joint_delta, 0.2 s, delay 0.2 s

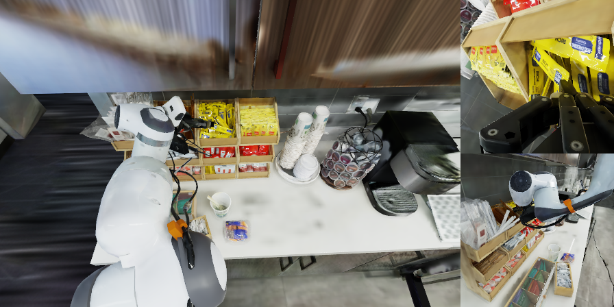R joints 39 29 -26 -84 -52 119 68, 765 72 348, 47 -71 -53, 58 70 -42, 1. Camera 160 -2 943, 61 0 -79, 1 -100 1

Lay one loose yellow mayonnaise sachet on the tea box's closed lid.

R500494502494501503499499
